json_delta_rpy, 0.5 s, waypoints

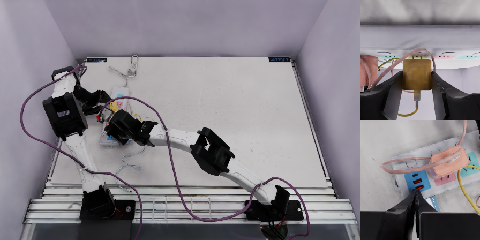R 292 316 50, 31 77 -56, 93 -37 0, 0. L 428 348 63, -2 -53 -85, 100 -4 0, 42. Camera -179 11 962, 52 3 -86, 1 -100 -3

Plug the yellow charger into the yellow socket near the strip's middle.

{"right": {"position": {"x": -1.7, "y": -5.4, "z": -15.7}, "rotation": {"roll": -1.7, "pitch": 0.9, "yaw": 0.0}}, "left": {"position": {"x": -4.7, "y": 11.2, "z": -34.2}, "rotation": {"roll": 3.8, "pitch": 2.3, "yaw": -1.5}, "grip": 0.00}}
